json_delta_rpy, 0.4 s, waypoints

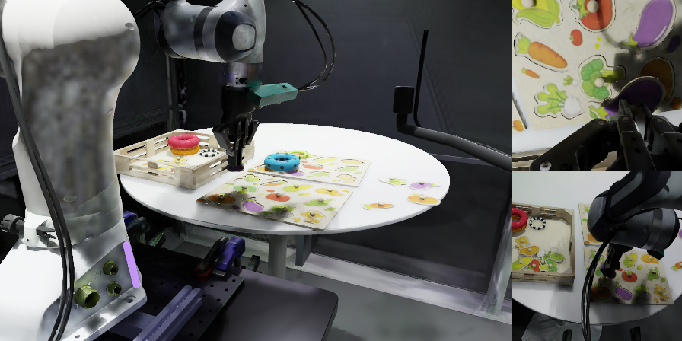R 441 -10 86, -1 7 -100, -97 23 3, 12. Camera -346 -408 371, 86 38 -33, 40 -92 0

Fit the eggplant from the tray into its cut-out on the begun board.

{"arm": {"position": {"x": -41.3, "y": -48.3, "z": -4.9}, "rotation": {"roll": 0.4, "pitch": -1.2, "yaw": 16.5}, "grip": 0.00}}
